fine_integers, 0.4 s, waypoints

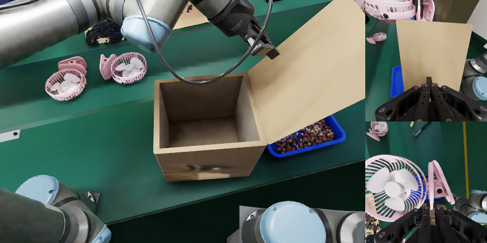R 400 -449 495, 7 -7 -100, -97 -24 -5, 9. L 343 -244 391, 0 -73 -68, -99 -9 10, 0. Camera -80 -115 761, 51 12 -85, 13 -99 -7
40010,-44898,49548,24551,-19334,1501,922,34305,-24365,39056,18329,-16000,6929,0

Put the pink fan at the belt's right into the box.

38117,-35224,56010,22062,-22245,2145,0,36937,-12524,33678,22994,-11515,5892,1500
